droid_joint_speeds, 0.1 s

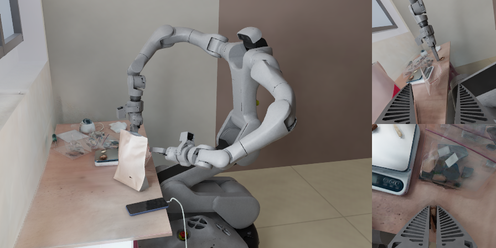R joints 29 -47 -144 -94 149 -39 -33, 237 -277 22, 9 1 -100, 4 -100 0, 13. L joints 57 74 60 -90 -33 -43 -41, 196 106 118, 22 -92 -32, -89 -5 -46, 103. Base. Camera 664 1619 834, -34 -88 -34, -93 36 0

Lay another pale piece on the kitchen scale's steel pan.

[0.33, -0.03, 0.00, -0.10, 0.27, -0.17, -0.24, 0.92, 0.00, 0.00, 0.00, 0.00, 0.00, 0.00, 0.00, 0.13, 0.000, 0.000, 0.00]
